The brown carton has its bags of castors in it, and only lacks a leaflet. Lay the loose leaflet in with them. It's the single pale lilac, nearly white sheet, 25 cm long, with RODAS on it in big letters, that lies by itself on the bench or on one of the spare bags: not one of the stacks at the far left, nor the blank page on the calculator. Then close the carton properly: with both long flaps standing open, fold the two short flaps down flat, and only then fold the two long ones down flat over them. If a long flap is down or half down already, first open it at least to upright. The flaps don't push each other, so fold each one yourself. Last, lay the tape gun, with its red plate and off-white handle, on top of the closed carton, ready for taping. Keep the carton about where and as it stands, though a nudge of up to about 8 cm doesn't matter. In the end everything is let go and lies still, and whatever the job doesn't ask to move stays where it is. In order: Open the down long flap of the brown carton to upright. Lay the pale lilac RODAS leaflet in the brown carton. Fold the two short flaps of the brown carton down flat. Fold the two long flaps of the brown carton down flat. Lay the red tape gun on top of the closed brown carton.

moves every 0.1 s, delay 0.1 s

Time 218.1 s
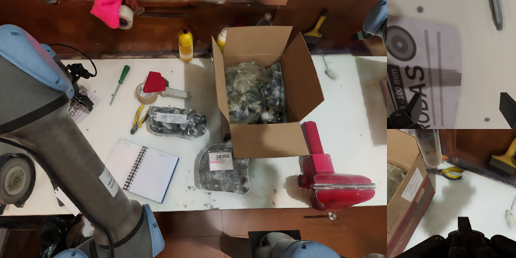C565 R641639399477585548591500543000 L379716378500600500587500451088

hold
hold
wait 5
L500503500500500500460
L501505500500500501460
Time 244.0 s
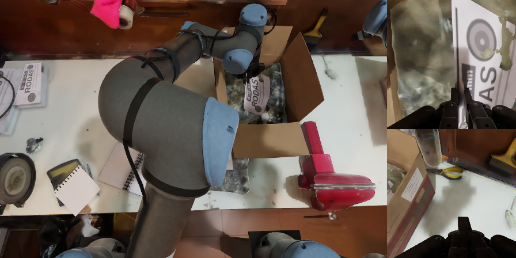C565 R641639399477585548591500543000 L556685388517598504599483500009

L486506501501500502492
L491503501
L496499501500500501524
L499496501500500500524
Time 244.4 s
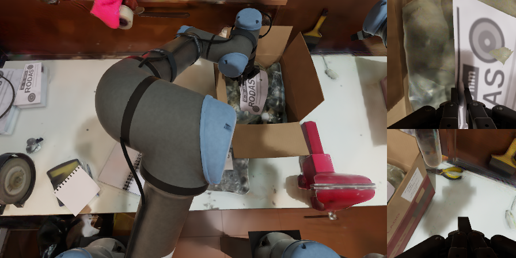C565 R641639399477585548591500543000 L552687388515599505599485500014

L499496501500500500524
L499499500500500500513
L499498501
L499498500
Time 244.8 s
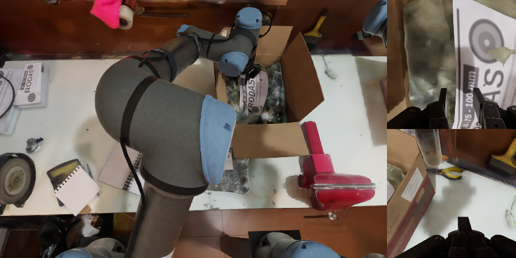C565 R641639399477585548591500543000 L552687388515599504599485500033

L500495501
L500493500
L500491500
L500488500
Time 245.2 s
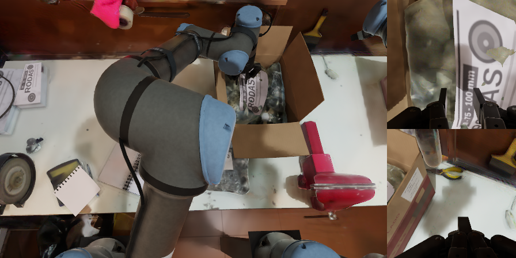C565 R641639399477585548591500543000 L552685388515599504599485500033

L500487501
L500487501
L500487500
L500487500
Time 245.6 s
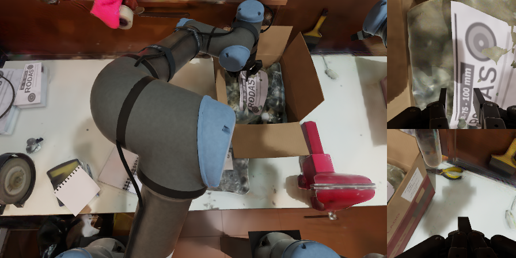C565 R641639399477585548591500543000 L552681388515599504599485500033

L500487500
L501487501
L501487501
L500487500
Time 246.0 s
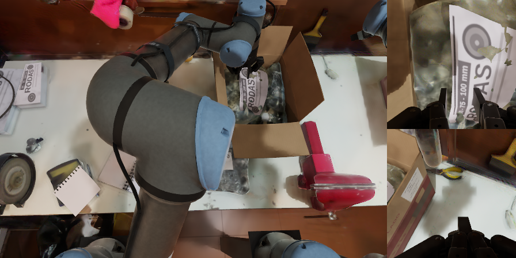C565 R641639399477585548591500543000 L552676388515599504599485500033

L500491500
L500496500
hold
hold
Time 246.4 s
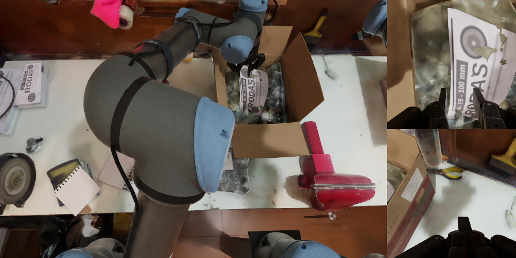C565 R641639399477585548591500543000 L552674388515599505599485500033

hold
L500499497
L499495488501501499500
L497489475502502499500
L496482461503503499500
L494480448503503499500
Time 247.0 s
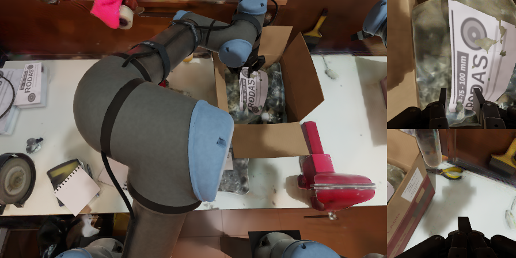C565 R641639399477585548591500543000 L551671381516599506599484498033

L490479437503504498500
L487481428504505498500
L484483422504505498500
L481487416504505498500
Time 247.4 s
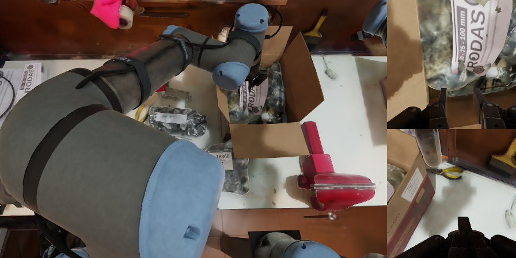C565 R641639399477585548591500543000 L546664356519598510598482492033

L477492415504505498500
L476496417504505498500
L475501422504504498500
L476505429503504498500
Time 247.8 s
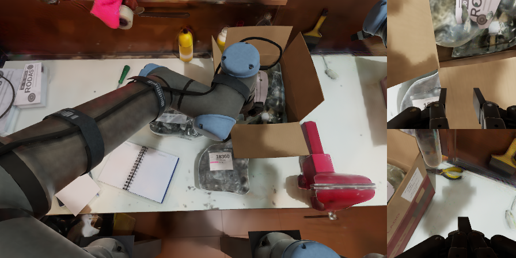C565 R641639399477585548591500543000 L536662326522597513597480485033

L480506440503504498500
L485506455502503499500
L490504472
L495503487
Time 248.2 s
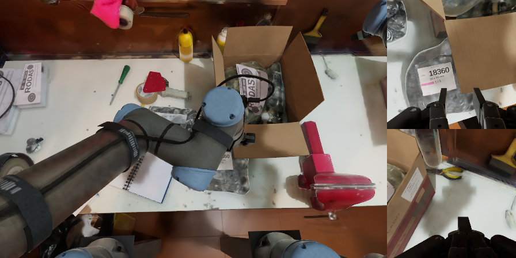C565 R641639399477585548591500543000 L530664308524596515596479481033

L499501496
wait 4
R496501504
R486504513500503499500
R471509526500507498500
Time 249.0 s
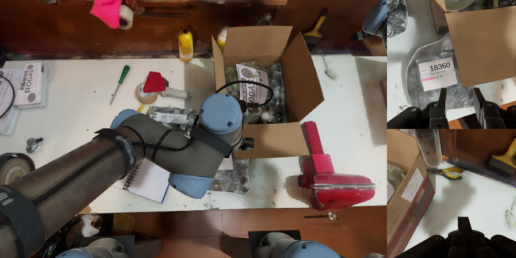C565 R640639400478585548591500542000 L529664308524596515596479481033

R455512537501511497500
R442514544502513497500
R432513546505515498500
R426511545507516500500
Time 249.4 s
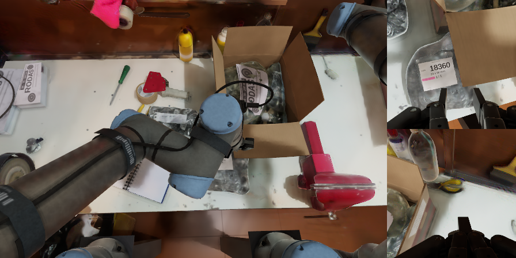C565 R621643416489584553596496527000 L529664308524596515596479481033

R423508541508517502500
R425504535509516504500
R433502527509514505500
R447501518507510505500
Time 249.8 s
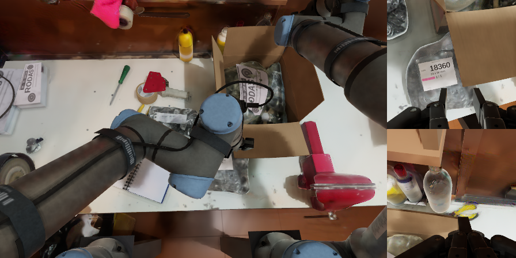C565 R592644431498576565600498505000 L529664308524596515596479481033

R466501511504506503500
R484501504502503501500
R496502501
R499502499
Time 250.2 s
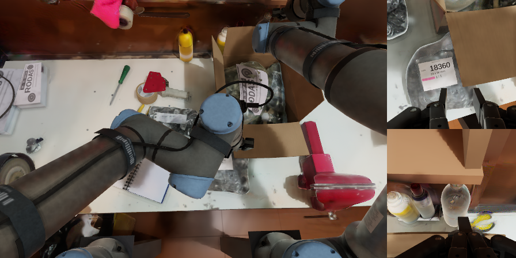C565 R586645433500574567600500500000 L529664308524596515596479481033

hold
hold
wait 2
R500503503 L500503502503504498468
R500505505 L500507503506507496468
